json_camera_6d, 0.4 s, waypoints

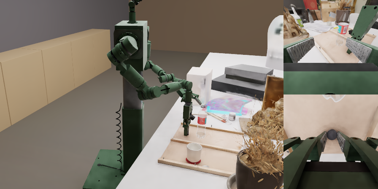R 309 263 2016, 0 94 34, -37 31 -87, 29. L 390 78 2102, 43 63 -64, -88 16 -44, 85. Base. Camera 959, 0 -94 -34
{"right": {"position": [0.309, 0.263, 2.016], "rotation": [0.929, 0.129, -0.348, -0.371, 0.315, -0.874], "gripper": 0.029}, "left": {"position": [0.390, 0.078, 2.102], "rotation": [0.175, -0.757, -0.629, -0.884, 0.160, -0.439], "gripper": 0.085}, "base": [0.000, 0.000, 0.000]}

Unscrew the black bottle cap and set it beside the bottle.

{"right": {"position": [0.308, 0.263, 2.017], "rotation": [0.928, 0.132, -0.350, -0.374, 0.321, -0.870], "gripper": 0.047}, "left": {"position": [0.390, 0.078, 2.102], "rotation": [0.177, -0.758, -0.628, -0.884, 0.159, -0.440], "gripper": 0.085}, "base": [0.000, 0.000, 0.000]}
